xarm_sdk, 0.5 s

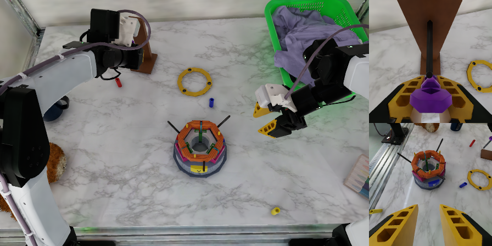R 281 -146 126, -11 73 -67, 99 15 1, 36. L 531 182 96, 66 -17 -73, -25 -97 0, 19. Camera -4 8 696, 45 4 -89, -1 -100 -5
right.set_servo_cartesian([281.2, -145.9, 126.3, 179.4, -47.9, 99.2])
right.set_gripper_position(329)
left.set_servo_cartesian([531.0, 181.8, 96.0, 180.0, -42.8, -14.3])
left.set_gripper_position(171)

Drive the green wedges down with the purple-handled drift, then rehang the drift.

right.set_servo_cartesian([281.1, -145.9, 126.2, 179.4, -47.9, 99.2])
left.set_servo_cartesian([533.7, 181.2, 97.9, 179.9, -43.0, -14.5])
left.set_gripper_position(0)
